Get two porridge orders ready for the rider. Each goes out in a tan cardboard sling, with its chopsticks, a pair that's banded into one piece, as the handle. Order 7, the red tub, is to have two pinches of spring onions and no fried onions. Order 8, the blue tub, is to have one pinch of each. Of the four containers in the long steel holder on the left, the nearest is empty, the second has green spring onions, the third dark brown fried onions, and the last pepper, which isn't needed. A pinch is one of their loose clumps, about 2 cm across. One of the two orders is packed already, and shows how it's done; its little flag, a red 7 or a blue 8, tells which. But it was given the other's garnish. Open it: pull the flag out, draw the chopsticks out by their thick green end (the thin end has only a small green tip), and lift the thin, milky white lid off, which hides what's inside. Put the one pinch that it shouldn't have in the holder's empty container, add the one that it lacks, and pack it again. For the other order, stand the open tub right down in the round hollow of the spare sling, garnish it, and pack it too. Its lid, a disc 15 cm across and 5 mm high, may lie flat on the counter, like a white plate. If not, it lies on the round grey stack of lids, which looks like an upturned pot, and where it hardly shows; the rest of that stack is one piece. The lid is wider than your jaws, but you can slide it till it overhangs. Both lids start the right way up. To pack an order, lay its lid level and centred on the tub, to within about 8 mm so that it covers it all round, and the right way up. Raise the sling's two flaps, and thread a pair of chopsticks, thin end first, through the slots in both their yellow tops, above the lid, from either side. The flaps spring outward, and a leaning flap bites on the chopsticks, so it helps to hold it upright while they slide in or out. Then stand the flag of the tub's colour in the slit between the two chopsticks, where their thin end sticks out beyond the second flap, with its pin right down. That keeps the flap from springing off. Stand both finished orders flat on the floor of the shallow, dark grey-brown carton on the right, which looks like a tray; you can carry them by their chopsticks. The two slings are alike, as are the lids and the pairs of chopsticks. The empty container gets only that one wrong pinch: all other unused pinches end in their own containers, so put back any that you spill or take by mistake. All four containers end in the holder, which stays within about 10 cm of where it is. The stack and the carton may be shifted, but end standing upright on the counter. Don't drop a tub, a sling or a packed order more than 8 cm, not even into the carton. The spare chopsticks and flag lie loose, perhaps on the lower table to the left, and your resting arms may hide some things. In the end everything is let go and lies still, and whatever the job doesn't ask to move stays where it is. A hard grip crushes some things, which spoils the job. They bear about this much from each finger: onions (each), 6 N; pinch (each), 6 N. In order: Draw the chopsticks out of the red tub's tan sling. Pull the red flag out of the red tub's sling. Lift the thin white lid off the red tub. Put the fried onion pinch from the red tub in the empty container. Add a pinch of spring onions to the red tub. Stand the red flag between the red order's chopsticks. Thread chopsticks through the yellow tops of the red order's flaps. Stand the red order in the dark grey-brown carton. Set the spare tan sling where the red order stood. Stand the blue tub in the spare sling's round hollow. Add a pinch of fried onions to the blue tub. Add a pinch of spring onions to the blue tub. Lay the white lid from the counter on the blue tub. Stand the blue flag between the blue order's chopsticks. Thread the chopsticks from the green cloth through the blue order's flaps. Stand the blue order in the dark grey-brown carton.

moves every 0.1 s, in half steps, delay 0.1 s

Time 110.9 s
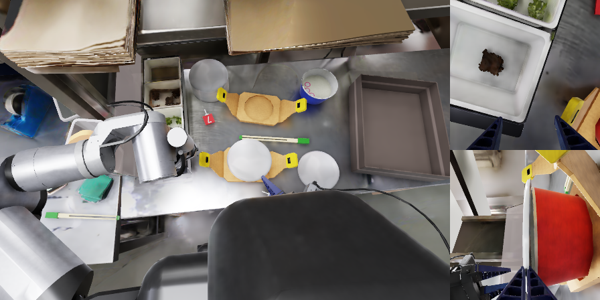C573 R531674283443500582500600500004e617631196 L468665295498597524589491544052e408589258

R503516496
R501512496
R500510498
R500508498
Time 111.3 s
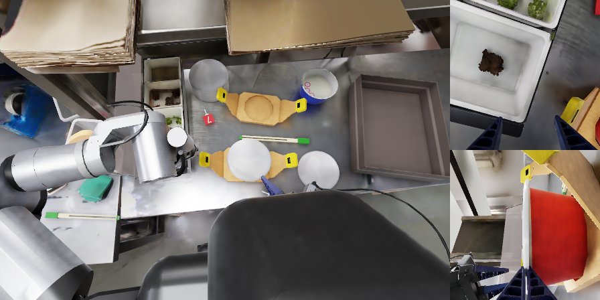C573 R531675283443500582500600500004e617632197 L468665295498597524589491544052e408589258

R501508496
R503508496
R502506498
R500504498
R500504498
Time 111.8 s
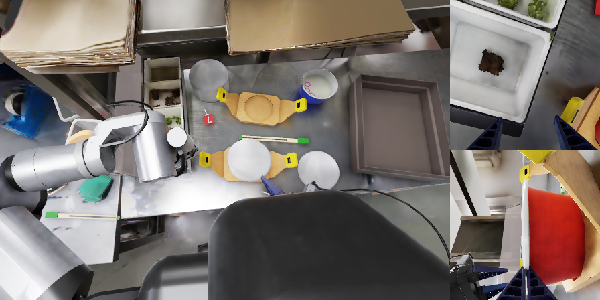C573 R531676283443500582500600499004e617632197 L468665295498597524589491544052e409589259

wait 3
R500502498500498498515 L509496518503498505500
R500502498500498498515 L519490535509496509500
R500498500500500500511 L531486561518496513500
R500492502 L539488579524496516500
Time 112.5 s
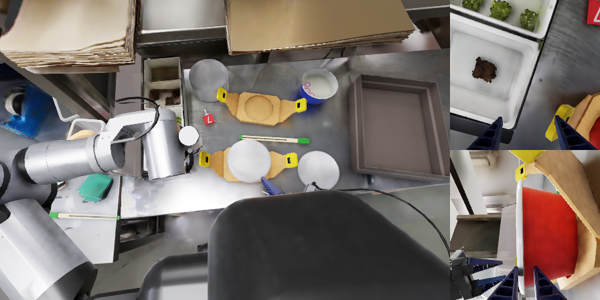C573 R531677283442502582501600498017e617632197 L471663300493596529589493545052e413590262

R510492487 L544504585532502515500
R520496473 L543518589538506514500
R531492480487500504500 L536538580534508515500
R536482499474500508500 L532546580534508515500
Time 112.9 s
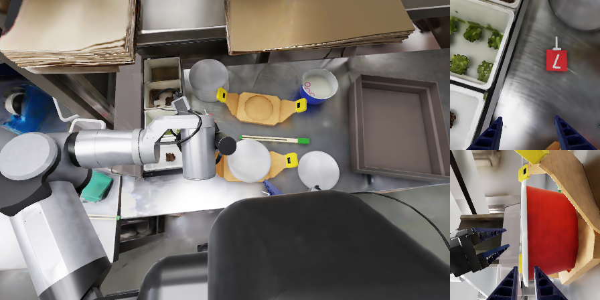C573 R534676280443503582500600497017e619628196 L480665318485584551591491541052e427594272

R539458534461502514505 L523560574528506516500
R538448556449502519505 L514572565521502519500
R536440568447502518507 L506568555515498519500
R536446568445500516505 L501564545512498516500
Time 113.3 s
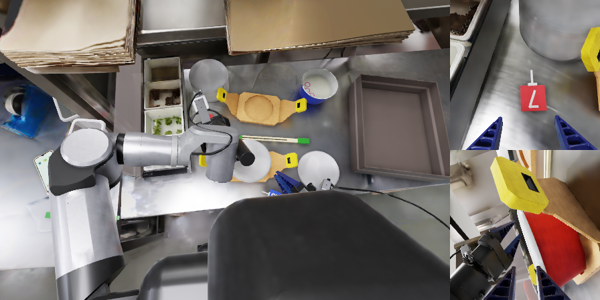C573 R544670289443527578487590459023e628616199 L486678334477569569593496535052e441604276

R536456570444500510507 L497546536508496511500
R538464572445498504505 L496536524505496509500
R551472580439500499507 L496516516
R553474589442496493505 L495508503e499512496
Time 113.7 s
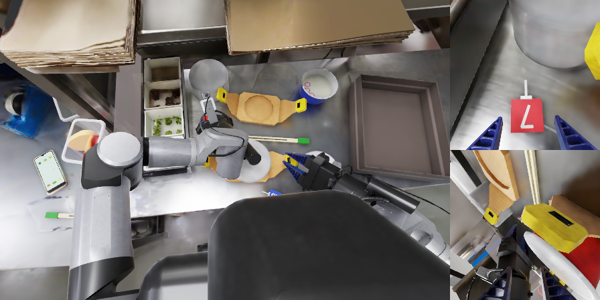C573 R551665301440555558483562424031e631610208 L486685340472565571593500537052e448610276

R550492582446496486507
R551506575446498482505
R556526559449498474505e485476637
R559542549452500469500e467506626
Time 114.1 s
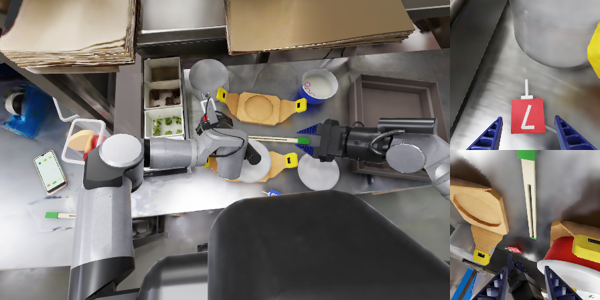C573 R562668314448581529491528404038e634603237 L486685340472564571593500537052e448611276

R553552534459500463500
R549554526465500462500
R536542516474500472500
R525530512483502479500
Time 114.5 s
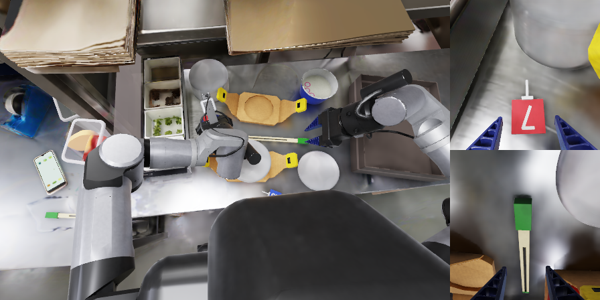C573 R572678318468595507494505400039e628605254 L486685340472564571593500537052e448611276

R513514508492500489500
R501502504
R499498504
hold
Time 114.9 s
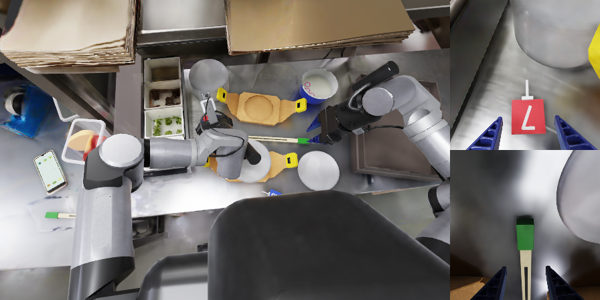C573 R575681319475597501494500400039e624607260 L486685340472564571593500537052e448612276

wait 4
R500520500 L500518500
R502542500 L500536500
R505552497498502500500 L501542496
R505550497 L500534498
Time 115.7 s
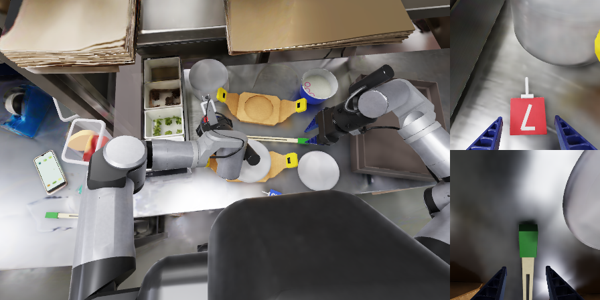C573 R574687320475597502494500400039e623610260 L486690340472564571593500537052e449613275

R503540496 L500520498500500500472
R503532496 L500508498500500500472
R504516499500502500461 L502502498500500500483
R502506498500502500461 L502502498500500500488
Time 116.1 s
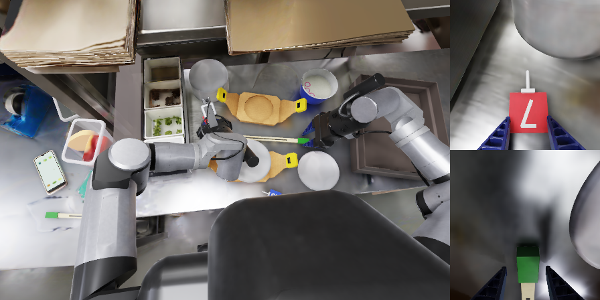C573 R574693320475597501494500400026e622613260 L485692340471564571593500537037e450615275

R502502498500502500475 L502500498500500500488
R502500498500500500482 L502500498500500500488
R504500499500500500482
R504500499500500500482
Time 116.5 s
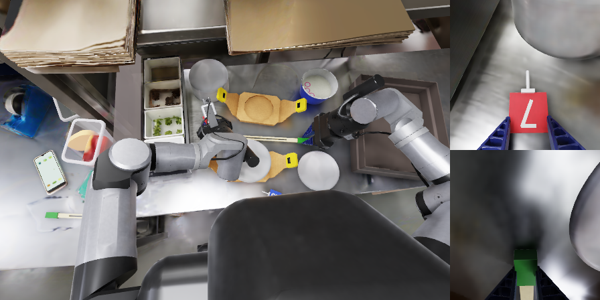C573 R574693319475597502494500400019e622613260 L486692340471564571593500538037e450615275

hold
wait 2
R500482500 L500480500
R500462500 L500460500498500498490
R527448494499504496490 L508444489494482483490
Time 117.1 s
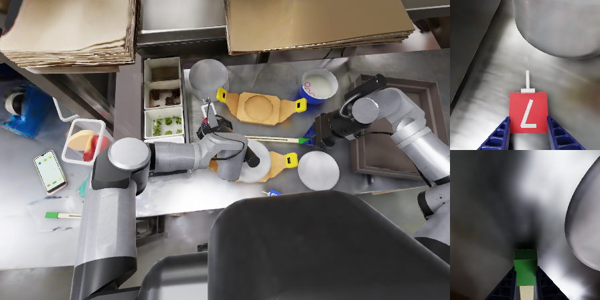C573 R575691319475597501494499400019e623611259 L486691339471565571593500538037e450614275

R553444486497508491490 L514444474491464468490
R577448475500510488490 L521446469490456460490
R584454468500508488490 L517450468490454460490
R590458465501506490490 L515450466488454458490
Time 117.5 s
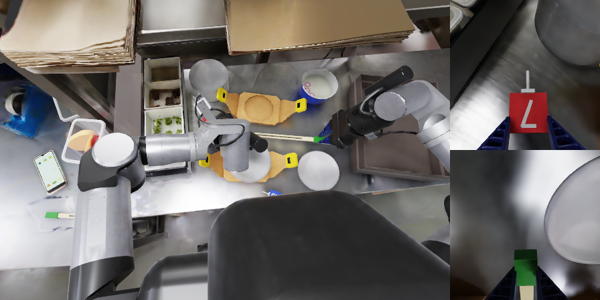C573 R589679314482598502487499401019e629599253 L488679333470577556575482564037e446610276

R590458467501506490490 L512452461488456456490
R592462463503504490490 L506446460488456456490
R590462465505502491490 L503444456489458454490
R593468457503500492490e494380461 L494436457491462450490e426470483
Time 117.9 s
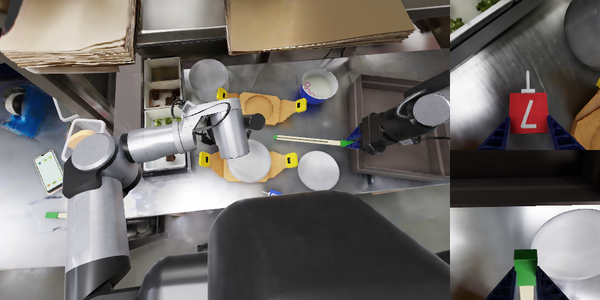C573 R608670307488599505485503401019e632581244 L490669324482590540541470586037e439607274

R583474458503496494490e460348494 L487432452492464448490e409464472
R561488471501500494490 L489452476498480471490
R560506463496494499490 L492456471497482469490
R556512450493482509490 L487442454493470454490
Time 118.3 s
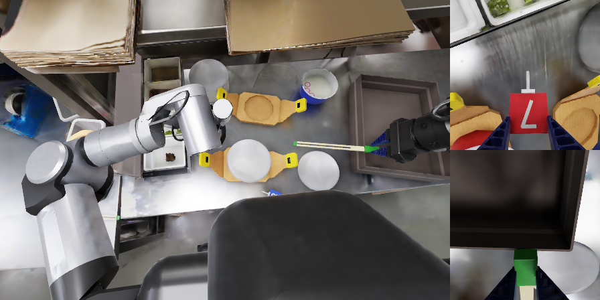C573 R620667300488599505490504401019e629563241 L488659315501594533514467593037e424603268

R526516463494484511490 L475438454494466448490e399484432
R483522481494488511490 L479450450492468446490e401490416
R460516496499494510490 L473482451488470448490
R459506504501500508490 L473506453486474445490
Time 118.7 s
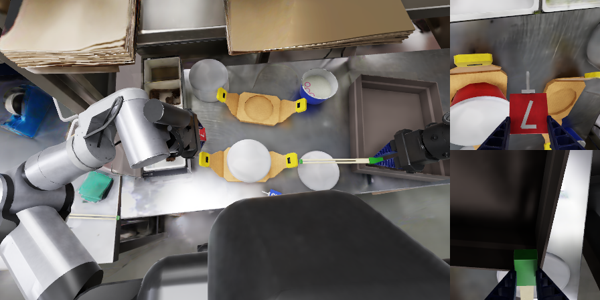C573 R620671295481598501499500400019e631567240 L484649306530590530480475595037e406603252

R462502500499500508490 L470528455483476449490
R462502500501498508490 L470536459483478453490
R477500503 L476532468485484463490
R494500501 L479524479490488474490e486524431
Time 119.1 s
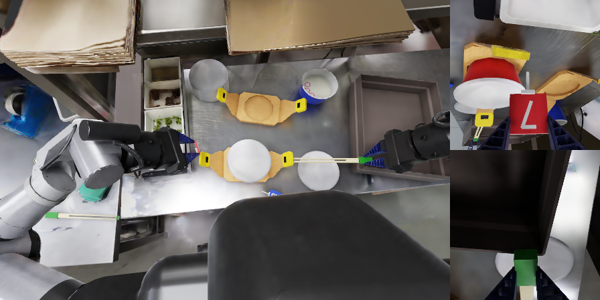C573 R614671295476597501499500400019e631568240 L479655297555579526461496592037e395607232

L489512494496492487490e495518465
L494504501
L497498504
L498498502
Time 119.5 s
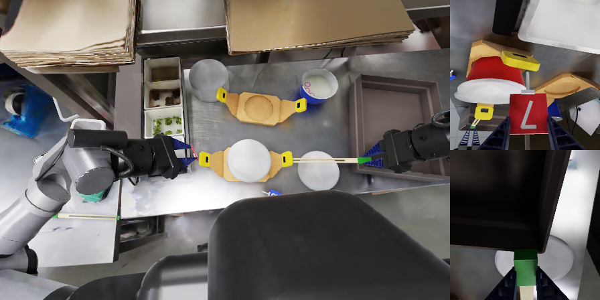C573 R614671295476597500499500400020e631568240 L478656296558577527458500591037e393610225

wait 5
R488502500
R478502501500500502490
R469502501
R471504504499498504490
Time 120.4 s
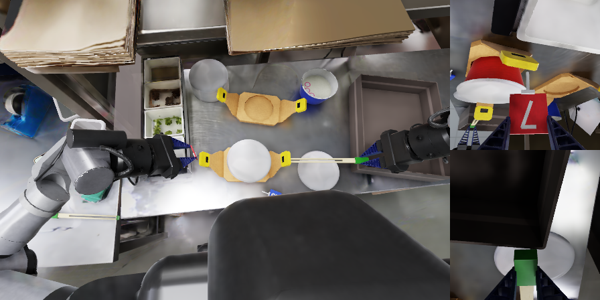C573 R611672295476597500499500400020e632569240 L478656296558577527458500591037e393609225

R471502504
R473502504501500504490
R479500505
R481500503
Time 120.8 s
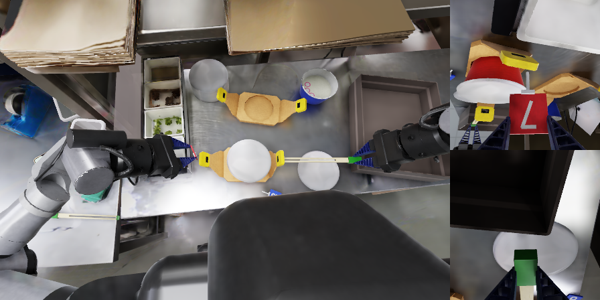C573 R606672295473596500499500400020e632571240 L478656296558577527458500591037e393609225

R481498503
R481500503
R484500502
R482498501
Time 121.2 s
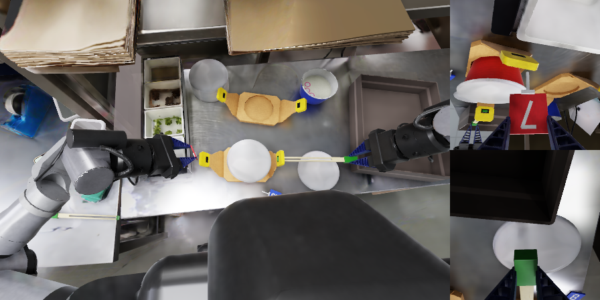C573 R603673296473596500499500400020e633572240 L478656296558577527458500591037e393609225

R480498501
R476498500
R474498500
R472496500
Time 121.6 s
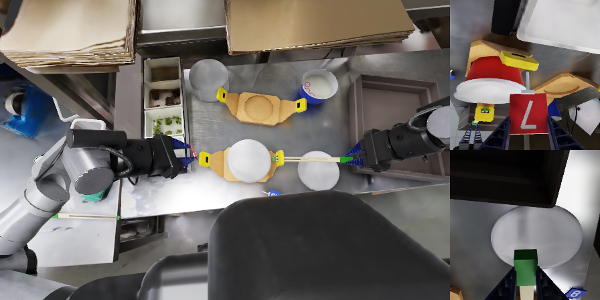C573 R599672296474596500499500400020e633573240 L478656296558577527458500591037e393609225

R482498501
R492498501
hold
hold
